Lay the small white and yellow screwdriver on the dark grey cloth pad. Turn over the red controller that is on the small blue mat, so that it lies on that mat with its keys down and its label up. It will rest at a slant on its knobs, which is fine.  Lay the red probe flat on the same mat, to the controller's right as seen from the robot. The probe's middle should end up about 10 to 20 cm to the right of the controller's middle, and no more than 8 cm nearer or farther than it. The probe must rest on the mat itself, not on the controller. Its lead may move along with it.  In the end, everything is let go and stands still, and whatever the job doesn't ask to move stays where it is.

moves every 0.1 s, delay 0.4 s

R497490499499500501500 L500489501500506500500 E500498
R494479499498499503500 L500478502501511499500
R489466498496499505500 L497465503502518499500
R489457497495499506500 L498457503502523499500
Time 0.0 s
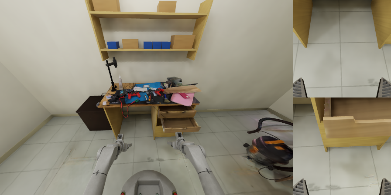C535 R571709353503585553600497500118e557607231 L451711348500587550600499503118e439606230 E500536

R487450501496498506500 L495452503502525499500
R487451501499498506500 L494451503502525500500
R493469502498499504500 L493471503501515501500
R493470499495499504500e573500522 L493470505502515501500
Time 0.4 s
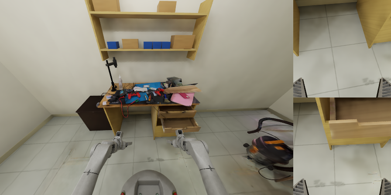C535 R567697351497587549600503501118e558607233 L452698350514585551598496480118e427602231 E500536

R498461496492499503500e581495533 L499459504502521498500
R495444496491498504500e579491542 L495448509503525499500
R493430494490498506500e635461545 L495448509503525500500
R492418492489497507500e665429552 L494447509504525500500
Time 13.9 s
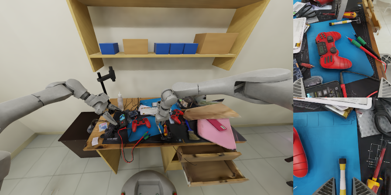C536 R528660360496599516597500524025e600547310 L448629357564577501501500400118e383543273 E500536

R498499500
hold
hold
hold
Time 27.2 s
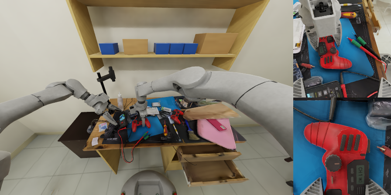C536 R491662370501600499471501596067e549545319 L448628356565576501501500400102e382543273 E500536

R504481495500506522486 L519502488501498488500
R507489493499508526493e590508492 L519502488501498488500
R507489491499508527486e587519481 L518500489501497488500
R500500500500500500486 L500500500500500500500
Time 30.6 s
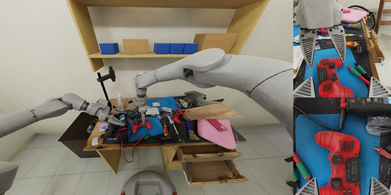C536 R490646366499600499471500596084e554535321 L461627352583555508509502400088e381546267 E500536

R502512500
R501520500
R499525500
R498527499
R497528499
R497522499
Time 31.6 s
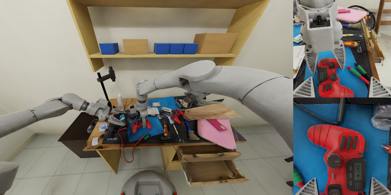C536 R492660366500600499472501596084e553544320 L461627352583555508509502400088e381546267 E500536

R498501500
hold
hold
hold
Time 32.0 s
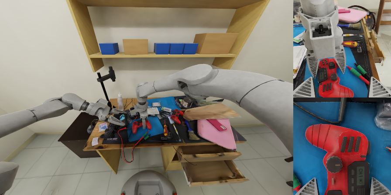C536 R491662366500600499472501596084e552546320 L461627352583555508509502400088e381546267 E500536

hold
R500500500500500500493
R500500500500500500493
R500500500500500500486
R500500500500500500486
R500500500500500500486
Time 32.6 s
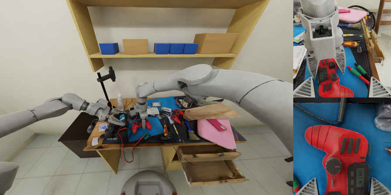C536 R491662366500600499471500596082e552546320 L461627352583555508509502400088e381546267 E500536

R500500500500500500486
R500500500500500500493
R500500500500500500493
R500500500500500500493
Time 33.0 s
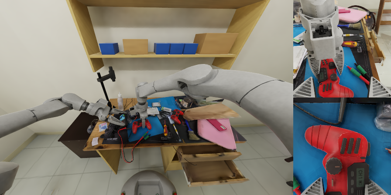C536 R491662366500600499471500596065e552546320 L461627352583555508509502400088e381546267 E500536

hold
hold
hold
R500493500
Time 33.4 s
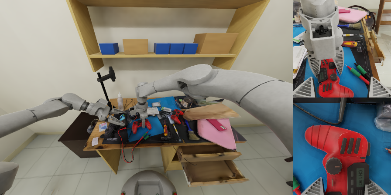C536 R491662366500600499471500596065e552545320 L461627352583555508509502400088e381546267 E500536

R500486500
R500475500
R499467500
R502467496500501502490
R505470492500502503490
R505478493500504513490
R503484495500506522490
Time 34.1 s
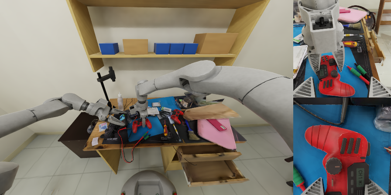C536 R491656365500600499470501596065e555541321 L461627352583555508509502400089e381546267 E500536

R507488495499508526490
R506489493499508527490e582524476
R505491490498508527490e576531467
R508495490498508526490
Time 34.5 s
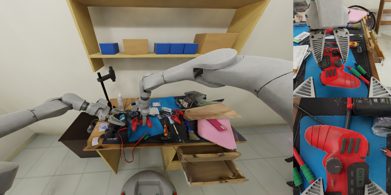C536 R492648362483599500474496596065e571537320 L460627352583555509509502400089e381546267 E500536

R508493490498508526490
R508490489499508526490
R508491489499508526490 L507500496501499495500
R508492488499507526490 L515500493501498491500
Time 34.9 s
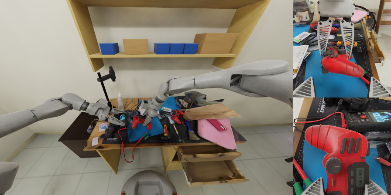C536 R493644359449586501486491599065e600545309 L460627352583555508509502400089e381546267 E500536

R509493488499507526490 L523502487501497486500
R510494488499507526490 L529502483501496482500e502526489
R509494487498507526490e506535465 L532503481501496480500e503534488
R508493488498508526490e499537471 L533508477500495479500
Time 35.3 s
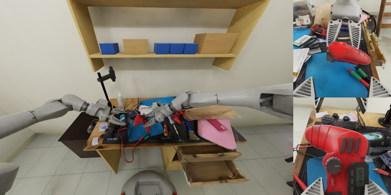C536 R495640354421561506500490599065e617556292 L463626351586549511511503401089e381548266 E500536

R509497484497507526490 L533505479501495479500
R507496484498507526490 L533503480501496479500
R503495488499505520490 L527502486501497484500
R501498489499503514490 L520501489501498488500
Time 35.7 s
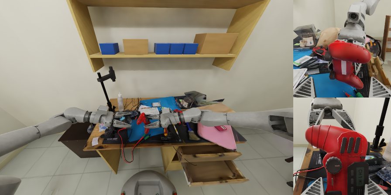C536 R498636350405529514513493599065e620568279 L475625346595524518518503402089e383558263 E500536

R500496497500502508490 L510500494500499494500
R499498499500501503490 L505501496
R499496502 L502500498
R500496504 L502500498
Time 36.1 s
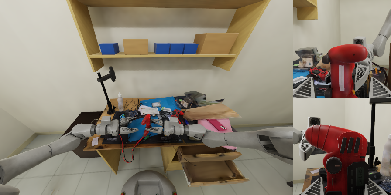C536 R500634346402503521521500598065e617580273 L485625341597502523523501403089e386571261 E500536

R500496504 L502500498
R500497504 L502500498
R500498503 L502500499
R500498502
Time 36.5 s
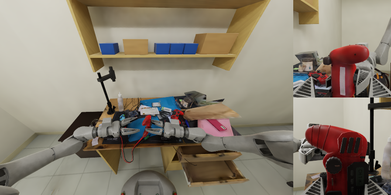C536 R500635344402501521521500598065e615583272 L486626341597500523523500403089e387573261 E500536

hold
hold
hold
L507500502
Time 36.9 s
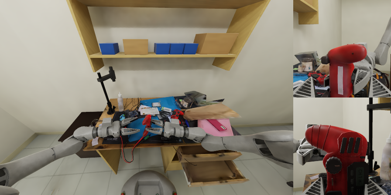C536 R500634345402500522522500598065e615583272 L486625340597500523523500403089e387574261 E500536

L515501504501500500500
L524502506
L529501507502500499500
L530499508
L529498508
L523498506
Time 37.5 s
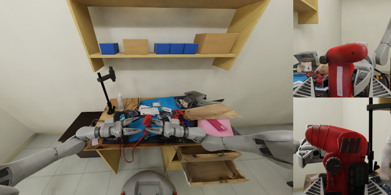C536 R500634345402500522522500598065e615583272 L491626341597500523523500403089e389575262 E500536

L516498504
L508499503
L503500502
hold
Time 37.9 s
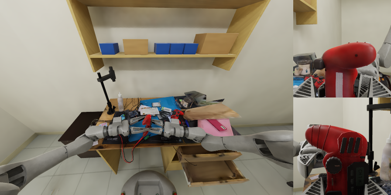C536 R500634345402500522522500598065e615583272 L502626344597499523523501403089e391579264 E500536

hold
hold
hold
hold
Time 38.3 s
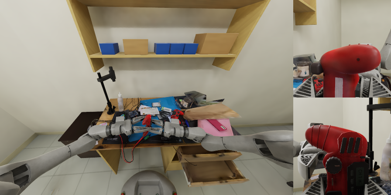C536 R500634345402500522522500598065e615583272 L505626344597498523523501403089e392580264 E500536

hold
L499501500500500501493
L500500500500500501493
L500499500500500500486
L500499500500500500486
L500499500500500500486
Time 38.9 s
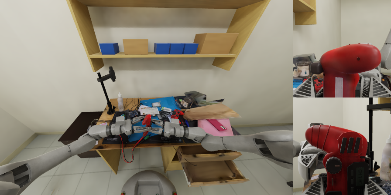C536 R500634346402500522522500598064e615583272 L504626345597499523523501403086e392580264 E500536

L500499500500500500486
L500499500500500500486
L500499500500500500486
L500499499500500500486
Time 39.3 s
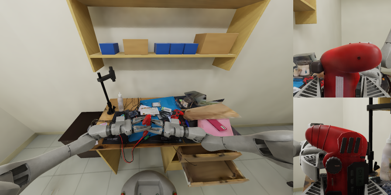C536 R500634346402500522522500598064e615583272 L504626345597499523523501403064e392580264 E500536

L500500499500500500493
L500500500500500500493
L500500500500500500493
hold
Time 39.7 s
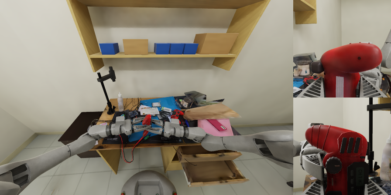C536 R500634345402500522522500598064e615583272 L504626345597500523523501403056e392580264 E500536

hold
hold
R500500500500500500531
R500500500500500500531
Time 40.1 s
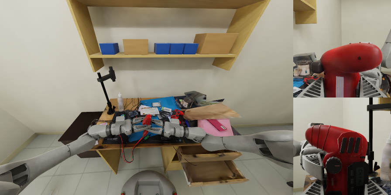C536 R500634345402500522522500598064e615583272 L504626345597500523523501403056e392579264 E500536

R500500500500500500521
hold
hold
hold
hold
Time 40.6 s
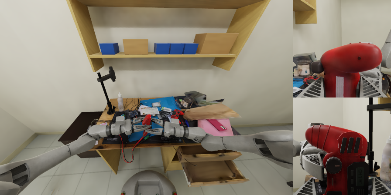C536 R500634345402500522522500598093e615583272 L504626345597500523523501403056e392579264 E500536

R513500496 L489503501
R527500493 L477506503
R546498493499500495500 L479507510497498507490
R557496492498500491500 L488508514493496516490
R563490496497500487500 L493508513491496522490
R564488497496501485500 L494509510491496523490
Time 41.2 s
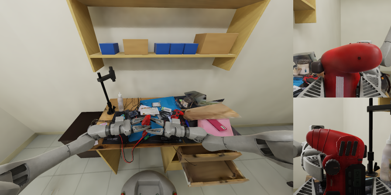C536 R505633345402499522522500598093e618580270 L500628345597500523523500403056e390577264 E500536

R564487497497501484500 L494510512491495524490
R564487497497500483500 L493510515491495524490
R551490498497500487500 L494508517490495523490e499487510
R538491501499501491500 L495507519491495523490e506501518
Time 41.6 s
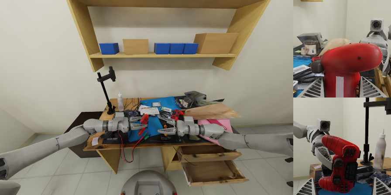C536 R527629343403515521521501598093e627567263 L498632349593527526529495404056e385565264 E500536

R520486508502500495500 L497511516490495523490
R511481514505500497500e501483504 L498507520491496522490
R504483514505500498500 L499504523492496522490
R500493507503499499500 L499501525492495522490
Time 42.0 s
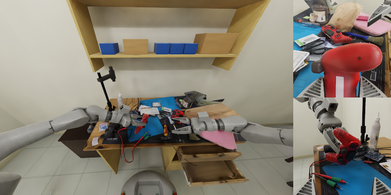C536 R546629339407532519522505598093e633554255 L495638355576560526538492408056e384556270 E500536

L499499522492495522490
R500504496 L501499520492496522490
R500504495 L501497519492496522490
R500503496 L493490532495494524490e576411559
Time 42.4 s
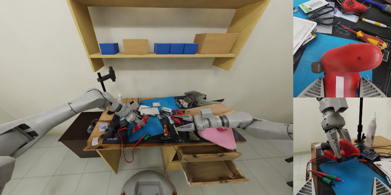C536 R549624343408534521522500598093e633549256 L492644360551584518547491412056e394556288 E500536

R500502497 L494492540499495520490e573436541
R500501498e500492505 L501497543502497513490e564465524
Re500491507 L504515523499498509490
R500489513503501500500 L504525511497498508490
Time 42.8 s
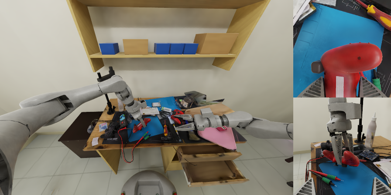C536 R549624343408534520522500598093e633549256 L490652359521598503554491416056e415543310 E500536

R500496505 L504522505497499507490
L504516502498499505490
L504508502e521495501
Re500494505 L501503501e510494500
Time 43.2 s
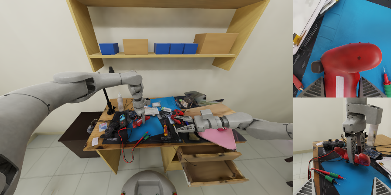C536 R549625342408534520521500598093e633548257 L489656370504600502558499418055e437531320 E500536

Re500495505 L503496507
R500496504 L500498505
L500499504
L500499504
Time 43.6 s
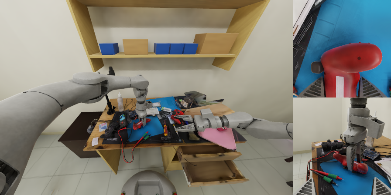C535 R549626341408534520522501598093e633547257 L490661369500600499558499419056e448532321 E500536

L499499503
hold
hold
hold
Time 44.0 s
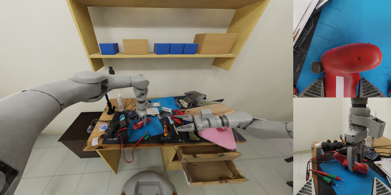C535 R549625342408534520522500598093e633546258 L490661370500600499558500419055e449531321 E500536

hold
L500501500
L500502500
L500503500
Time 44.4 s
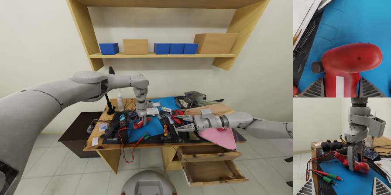C535 R549625342408534520522500598093e633546258 L490661370500600500558500419055e449531321 E500536

L500503499e508491500
L501504498e510490499
L500500500
L500500500
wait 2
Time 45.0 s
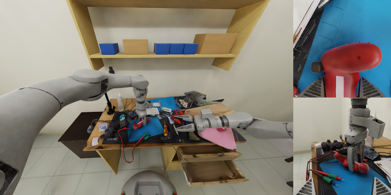C535 R549625342408534520522500598093e633546258 L490662370500600500559500419055e450530321 E500536

hold
L501500500500500500523
L501500500500500500523
L501501499500500500517
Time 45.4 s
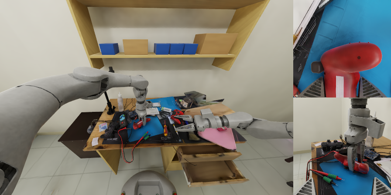C535 R549625342408534520522500598093e633546258 L489662370500600500559500419055e451528321 E500536

hold
hold
hold
hold
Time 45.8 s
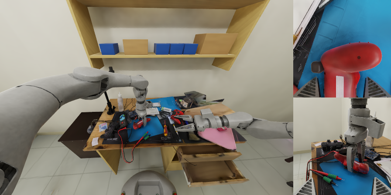C535 R549625342408534520522500598093e633546258 L489662371500600500559500419076e451528321 E500536

L500490499
L499480499
L497464501
L497455500e498465496
L500465481503496497500e468469494
L505475467508493494500
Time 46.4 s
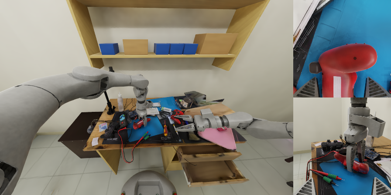C535 R549625342408534520522500598093e633546258 L491658370500600500559500419076e449525320 E500536

L504490449509490491500e422490485
L504496438510487490500e419498478
L501499445508488491500e435503479
L501499459505491493500e456505483
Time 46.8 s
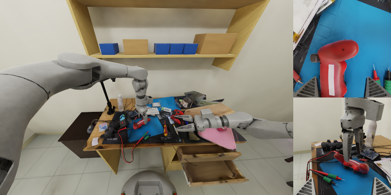C535 R549625342408534520522500598093e633546258 L492646363503600502561500421076e440517318 E500536

L501499482503495496500
L500500496
L498501499
L498501500
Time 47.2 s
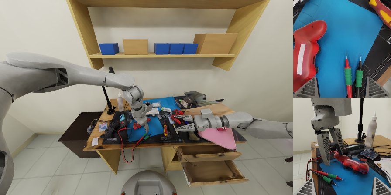C535 R549625342408534520522500598093e633546258 L494646343514598514571500429076e419517313 E500536

L499502500
hold
hold
hold
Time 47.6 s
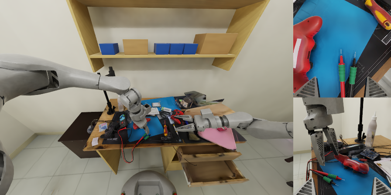C535 R549625342408534520522500598093e633546258 L495645342515598515572500431076e415517311 E500536

hold
L501507502500499500493
L502514502500498500493
L503524504500497500486
L504530504500497500486
L505531504499498500486e514515509
